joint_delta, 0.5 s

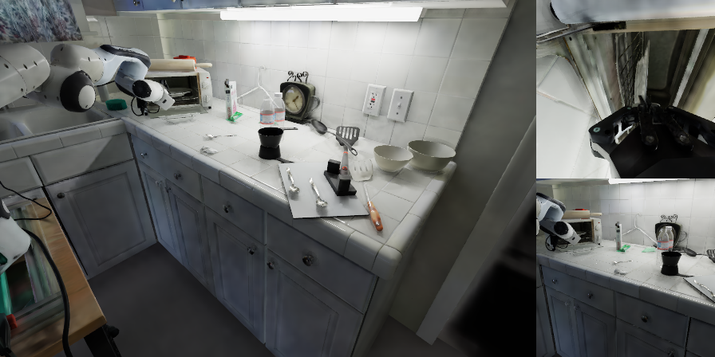R joints 36 78 14 -32 103 176 -29, 774 590 99, 65 71 -27, 18 20 96, 5. Camera 133 -776 419, 62 60 -51, 70 -71 1

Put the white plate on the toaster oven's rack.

R506495482488463499561519
